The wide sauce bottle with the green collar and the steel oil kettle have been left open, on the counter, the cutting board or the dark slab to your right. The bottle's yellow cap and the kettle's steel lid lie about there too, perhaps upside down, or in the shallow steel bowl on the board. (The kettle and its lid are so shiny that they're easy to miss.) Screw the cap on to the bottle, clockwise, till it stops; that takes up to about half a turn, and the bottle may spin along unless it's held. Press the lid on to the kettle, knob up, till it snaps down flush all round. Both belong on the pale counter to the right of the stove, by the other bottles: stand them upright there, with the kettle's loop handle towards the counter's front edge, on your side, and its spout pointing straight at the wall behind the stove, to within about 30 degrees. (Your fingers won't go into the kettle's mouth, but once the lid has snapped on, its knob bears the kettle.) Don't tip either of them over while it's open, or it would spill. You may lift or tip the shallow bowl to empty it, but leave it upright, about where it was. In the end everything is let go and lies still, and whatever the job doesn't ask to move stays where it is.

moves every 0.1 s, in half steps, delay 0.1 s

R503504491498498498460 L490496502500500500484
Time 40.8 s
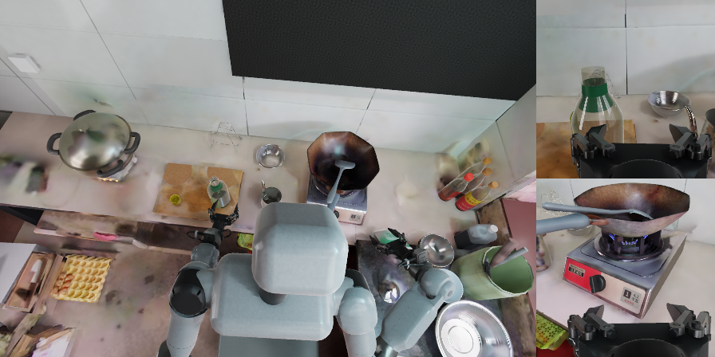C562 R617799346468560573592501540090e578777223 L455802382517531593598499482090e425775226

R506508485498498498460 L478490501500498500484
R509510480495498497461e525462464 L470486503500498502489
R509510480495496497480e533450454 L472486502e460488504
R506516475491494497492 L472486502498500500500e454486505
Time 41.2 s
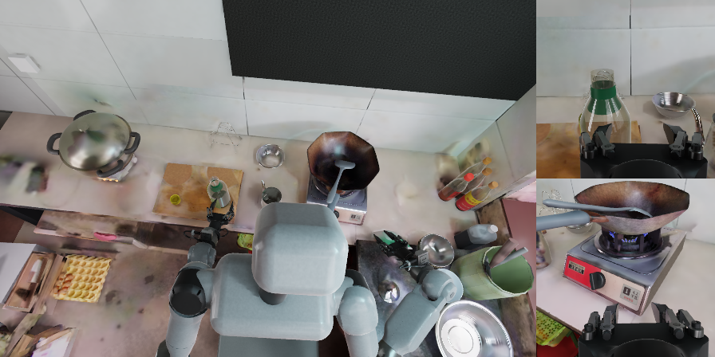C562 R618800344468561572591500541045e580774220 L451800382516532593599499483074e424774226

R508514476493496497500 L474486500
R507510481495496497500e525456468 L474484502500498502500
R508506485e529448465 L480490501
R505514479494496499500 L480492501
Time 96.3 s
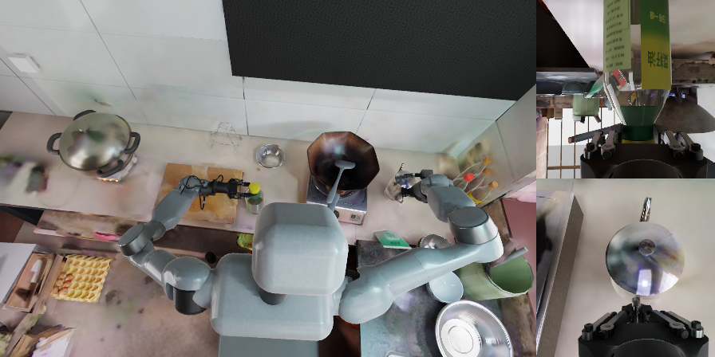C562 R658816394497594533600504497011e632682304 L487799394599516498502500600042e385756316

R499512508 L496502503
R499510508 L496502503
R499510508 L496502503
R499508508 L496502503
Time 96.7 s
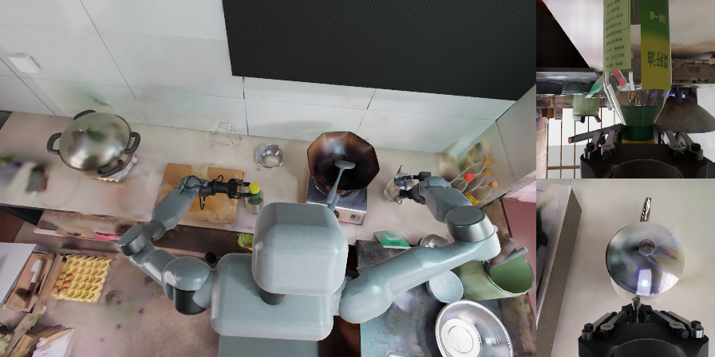C562 R658819394498594533600504497011e632684305 L487799394599516498502500600042e385756316

R499506508 L494502503
R501504508 L496502503
R499504508 L496502503
R500504510 L496502503
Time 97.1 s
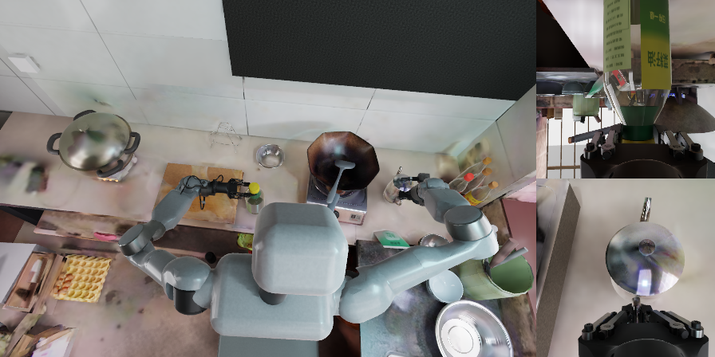C562 R658822393498594533600504497011e632685306 L487799394599516498502500600042e385756316

R500504510500500500490 L496502503
R500502510 L496502503
R498500511 L496502503
R497502509 L494502503
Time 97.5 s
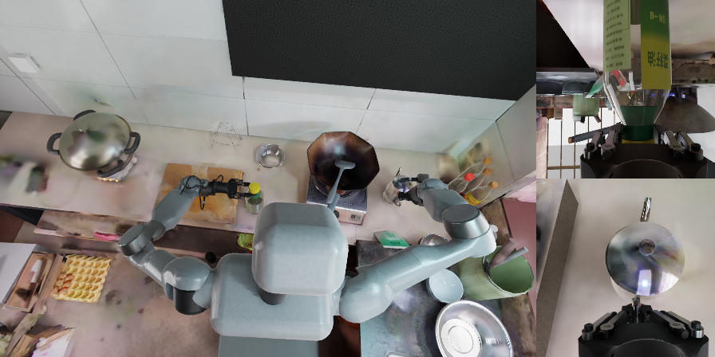C562 R658823393498595532600504497011e632686307 L487799394599516498502500600042e385756316

R499502508 L496502503
R500502510 L496502503
R499500508 L496502503
R496500503 L496502503
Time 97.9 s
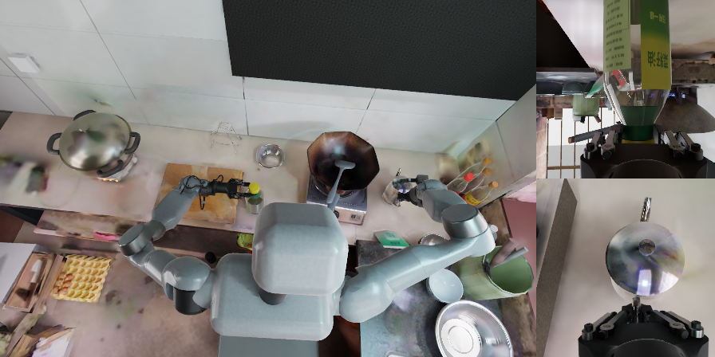C562 R658825393498594533600503497011e632687308 L487799394599516498502500600042e385756316

R496500501500498500490 L496502503
L496502503
L496502503
L496502503
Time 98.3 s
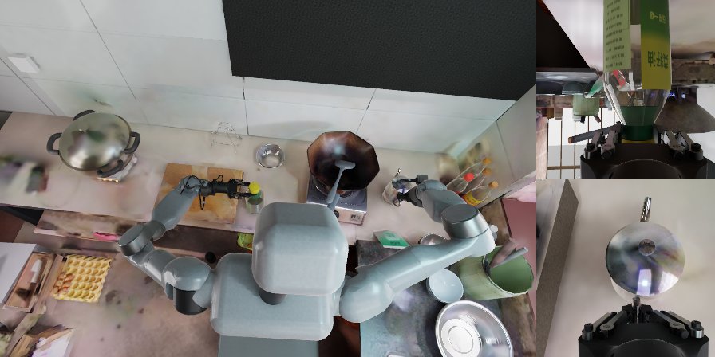C562 R658825393497594533600504498011e632687308 L487799394599516498502500600042e385756316

L496502503
L496502503
L496502503
L496502503
L496502503
R500500500500500500526 L496502503
R500500500500500500526 L496502503
R502500500500500500522 L496502503
R502500500500500500506 L496502503
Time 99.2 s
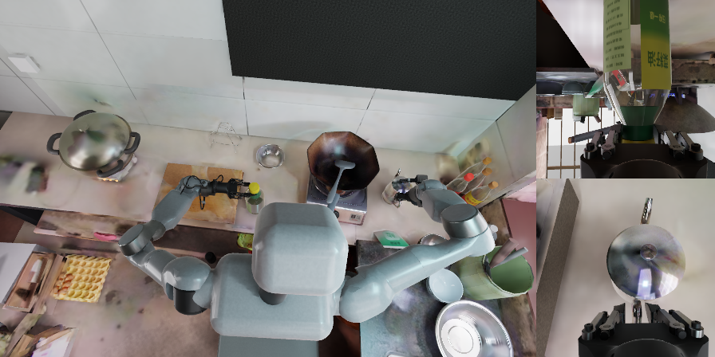C562 R658825393497594533600504498035e632687308 L487799394599516498502500600042e385756316

L496502503
L496502503
L496502503
L494502503
R499480494 L496502503
R500458486 L496502503
R497422480 L496502503
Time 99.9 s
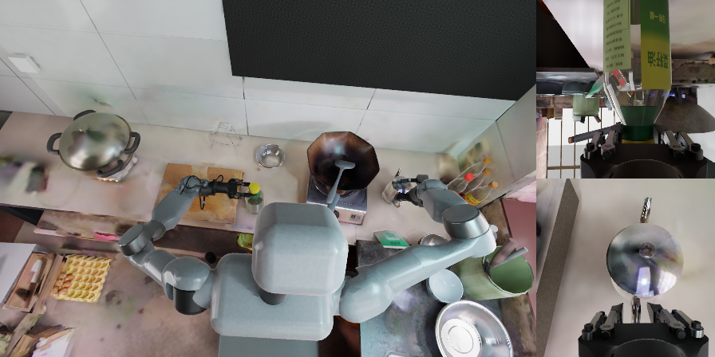C562 R658821392498595532600503498036e632684304 L487799394599516498502500600042e385756316

R498400474 L496502503
R481390485504498501500e510458413 L496502503
R468390491505494503500e504458422 L496502503
R442398505507486505500 L496502503
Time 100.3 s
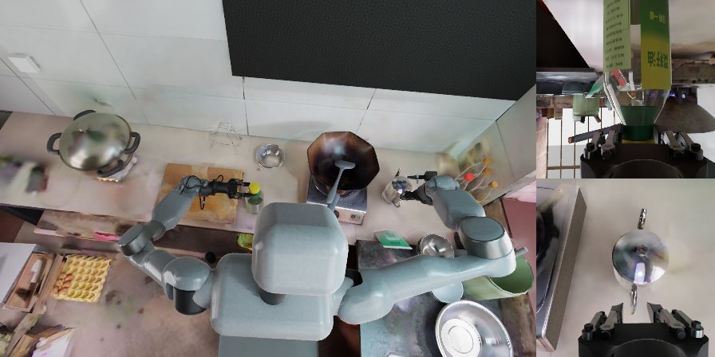C562 R656805386497595531600503499036e633676293 L487799394599516498502500600042e385756316

R431406509507482503500 L496502503
R420412509507478503500 L494502503
R422416506504478501500 L496502503
R420420507504478501500e476452479 L496502503
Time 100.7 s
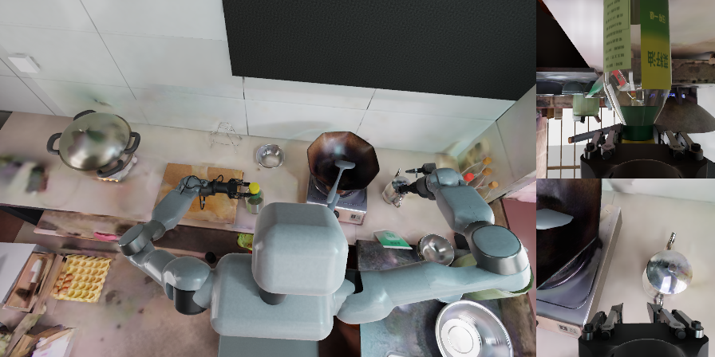C562 R640786387490594533599506514036e630666284 L487799394599516498502500600042e385756316

R416420507505476503500 L496502503
R412428506505476503500 L496502503
R410432508504474501500e465448495 L496502503
R430454505504480501500e466454505 L496502503
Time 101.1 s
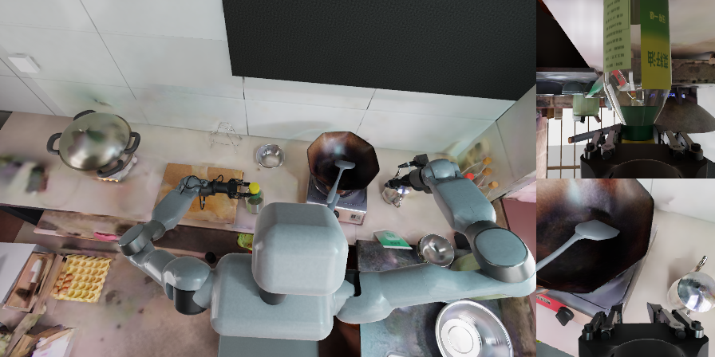C562 R625774388482593533595508529036e627660281 L487799394599516498502500600042e385756316

R462474504502488500500 L496502503
R473488498500492500500 L496502503
R472488500500492500500 L496502503
R468486501502492502500e483480505 L496502503
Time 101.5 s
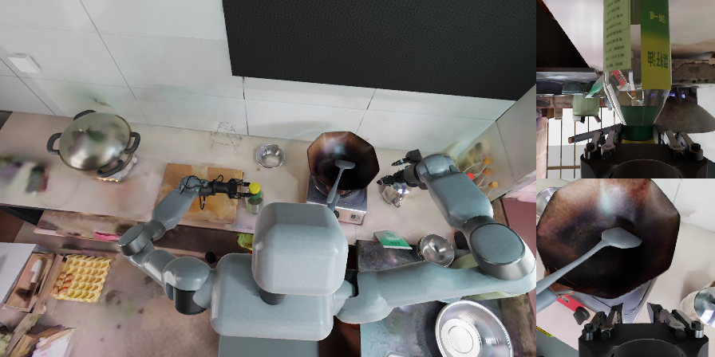C562 R616768389479592532592508538036e622653282 L487799394599516498502500600042e385756316

R468486503502492502500e481478505 L496502503
R473490498500492500500 L496502503
R478492501 L496502503
R474492502502494500500 L496502503
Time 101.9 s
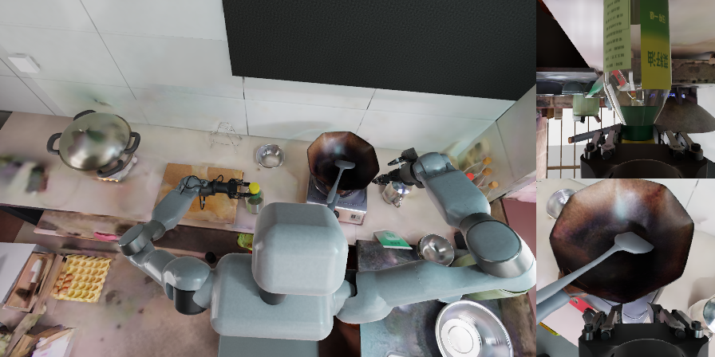C562 R611766389477592532590508542036e620651283 L487799394599516498502500600042e385756316

R470492501502492502500 L496502503
R466492501500490502500 L496502503
R468490503500492502500e487488508 L496502503
R468492503502492500500 L494502503
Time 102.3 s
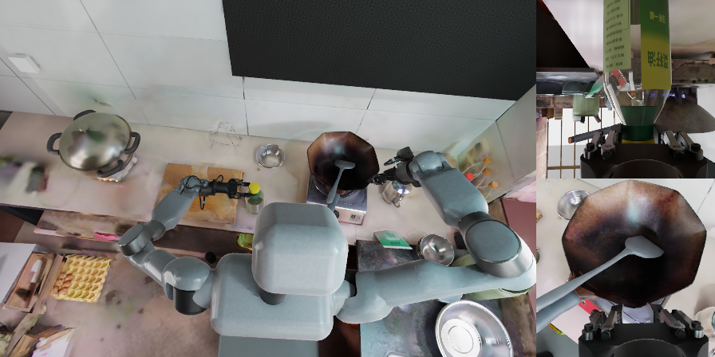C562 R605765390474591532588509547036e619650283 L487799394599516498502500600042e385756316

R468494501502492500500 L496502503
R466494501502490502500 L496502503
R474494502500492502500 L496502503
R476498500500494502500 L496502503
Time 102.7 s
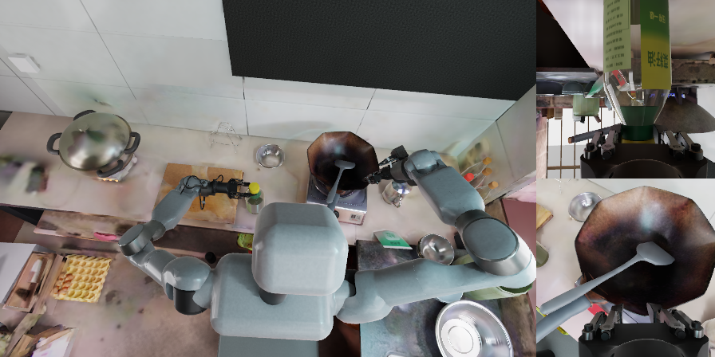C562 R599764390471591531585509552036e617649284 L487799394599516498502500600042e385756316

R472498500502492500500 L494502503
R468500501502490500500 L494502503
R466498501500492502500 L496502503
R466500501500492502500 L496502503
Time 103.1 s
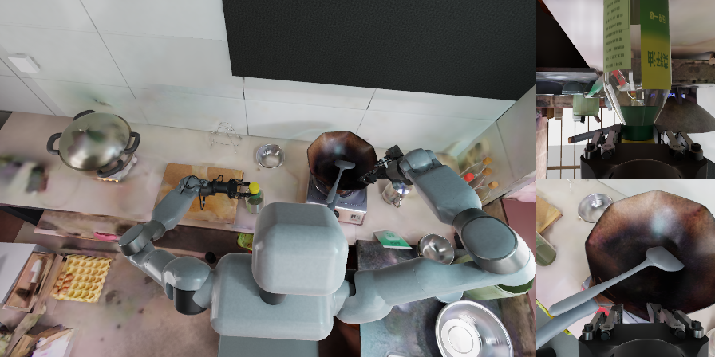C562 R595763390470591530582509556036e617649285 L487799394599516498502500600042e385756316

R466500501502490502500 L496502503
R465500499502490502500 L496502503
R474500500500494502500 L496502503
R474502500500494502500 L496502503
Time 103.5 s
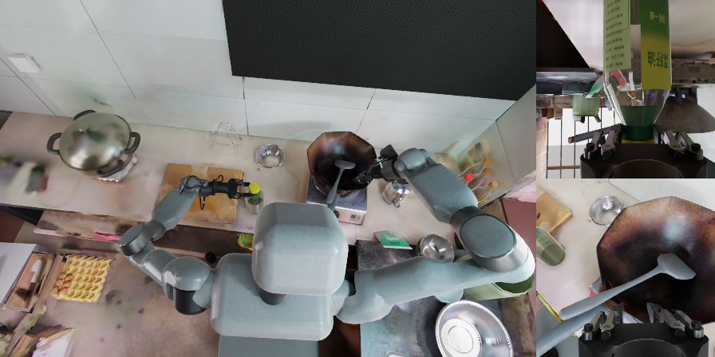C562 R589763391468590529579509560036e617649286 L487799394599516498502500600042e385756316

R470502501500492502500 L494502503
R465504499500490500500 L496502503
R466504501502490500500 L496502503
R466504501502490502500 L496502503
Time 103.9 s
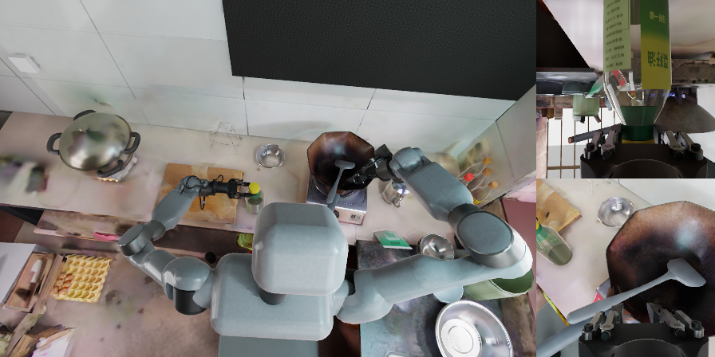C562 R583764391465590528575509565036e616649288 L487799394599516498502500600042e385756316

R467504499500492502500 L496502503
R467504499500492502500 L494502503
R472502500500494502500 L496502503
R474504500500492500500 L496502503
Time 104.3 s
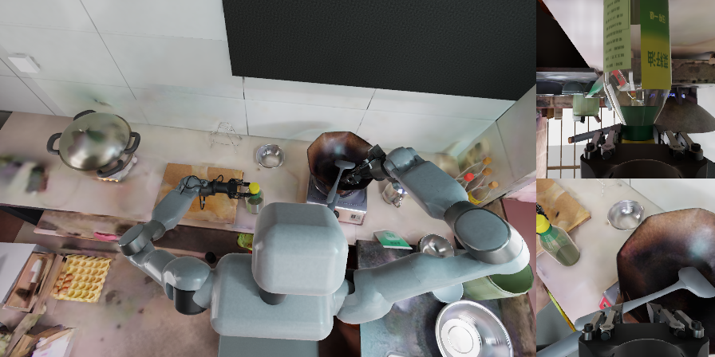C562 R577765391463589526572509569036e616649290 L487799394599516498502500600042e385756316

R470506501502492500500 L496502503
R467508499502492502500 L494502503
R465508499500492502500 L496502503
R467508499500490502500 L496502503
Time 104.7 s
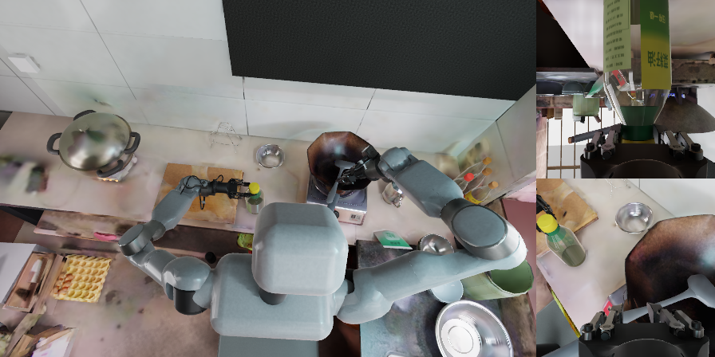C562 R573766392462589526569509572036e615649292 L487799394599516498502500600042e385756316

R467506499500490502500 L496502503
R467508499500492502500 L496502503
R474506500500494502500 L496502503
R474506500500494500500 L496502503
